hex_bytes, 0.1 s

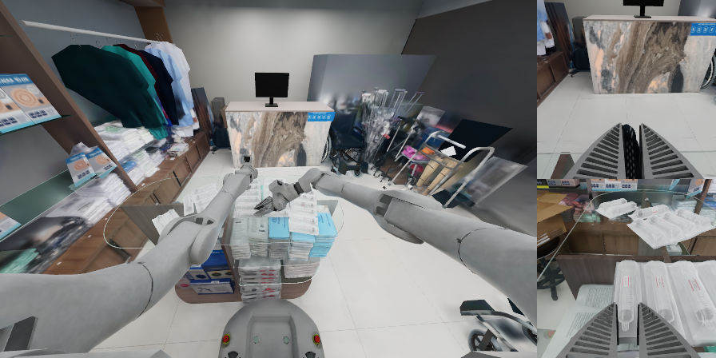R -56 609 497, -79 62 -4, -5 0 100, 25. L -108 559 800, 0 47 88, 100 1 0, 20. Base. Camera 632, 0 62 78, 100 -1 0

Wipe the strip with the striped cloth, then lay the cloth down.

800800800800800800D5A82D7FF7C1800800800E0A800800800
